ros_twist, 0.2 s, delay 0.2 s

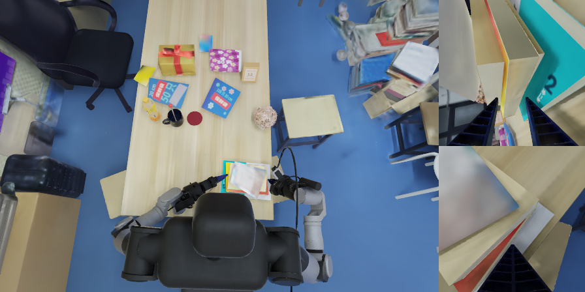R 302 -271 59, 41 48 -77, 66 -74 -11, 0. L 314 -43 56, 44 -85 -30, -13 27 -95, 41. Camera 68 -12 1370, 30 0 -95, 2 -100 0

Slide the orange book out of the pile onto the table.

right_twist: {linear: {x: 0.000, y: 0.000, z: 0.000}, angular: {x: 0.00, y: 0.00, z: 0.00}}
right_gripper: {position: 0.000}
left_twist: {linear: {x: 0.000, y: 0.000, z: 0.000}, angular: {x: 0.00, y: 0.00, z: 0.00}}
left_gripper: {position: 0.041}
